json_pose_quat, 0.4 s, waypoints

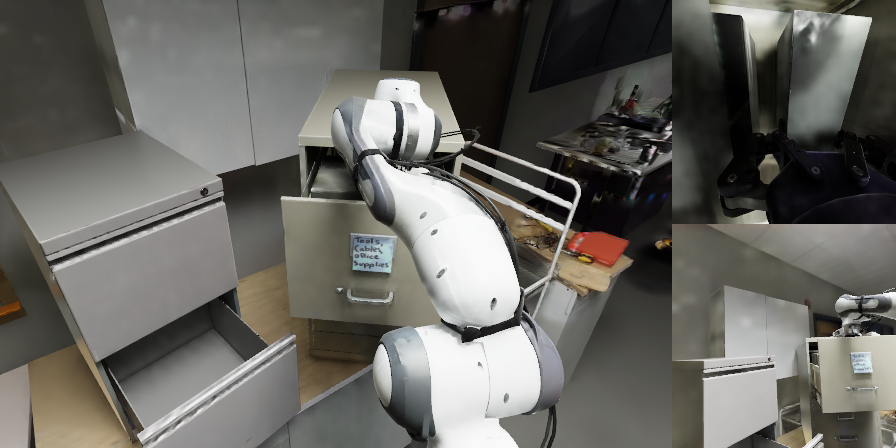R 400 -218 593, -6 18 -98, -74 65 16, 64. Camera -144 264 1116, 69 -49 -54, -58 -82 0
{"arm": {"position": [0.400, -0.218, 0.593], "rotation": [0.008, -0.408, 0.908, 0.093], "gripper": 0.064}}

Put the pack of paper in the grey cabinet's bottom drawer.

{"arm": {"position": [0.400, -0.218, 0.591], "rotation": [0.005, -0.406, 0.909, 0.097], "gripper": 0.018}}
